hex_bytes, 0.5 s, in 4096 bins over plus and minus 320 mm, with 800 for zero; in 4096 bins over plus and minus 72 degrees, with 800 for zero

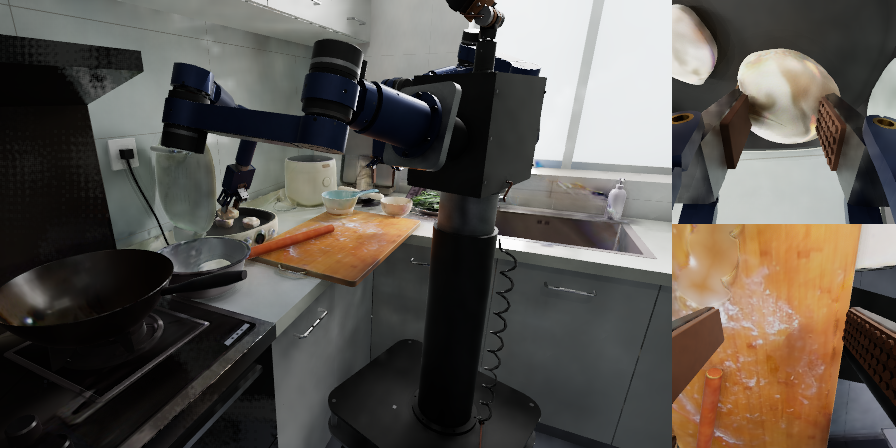R 174 302 1350, 0 100 1, 86 0 -51, 71. L -356 364 1199, -37 88 29, -62 0 -79, 35. Camera 490, 0 32 95, 100 0 0

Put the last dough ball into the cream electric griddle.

8008008008008008000A485580D89B800800800909
